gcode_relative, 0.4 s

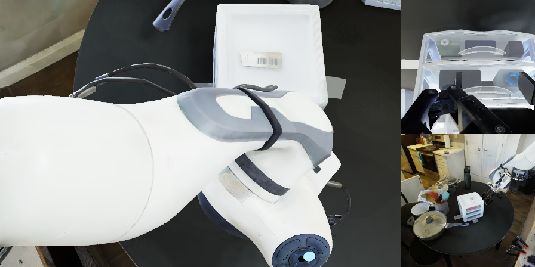R 587 -69 86, 32 61 -72, -88 48 1, 70. Camera 344 -279 916, 16 30 -94, 88 -48 0

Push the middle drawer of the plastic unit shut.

G91 G1 X0.5 Y0.0 Z-0.4 A0.0 B0.0 C0.0 S69.6
